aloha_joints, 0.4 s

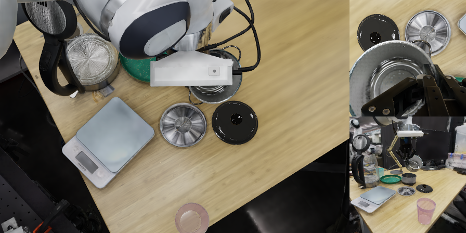R joints -18 19 4 -111 -9 130 -52, 591 -174 185, -2 -11 -99, -67 74 -7, 9. Camera 339 -367 861, 24 22 -94, 68 -73 0
[-0.312, 0.326, 0.064, -1.941, -0.154, 2.261, -0.915, 0.10]

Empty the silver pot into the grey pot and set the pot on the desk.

[-0.211, 0.413, -0.042, -1.848, -0.435, 2.026, -0.704, 0.00]
